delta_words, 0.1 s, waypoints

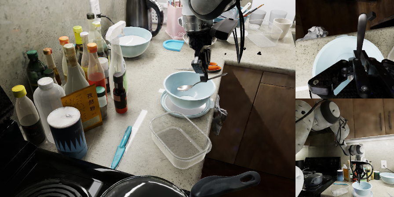R 187 457 708, 21 97 -14, -46 -3 -89, 10. Camera 593, 0 61 79, 100 0 0

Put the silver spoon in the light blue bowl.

R down 3 away 16 tipaway 2 tipleft 1 close 9
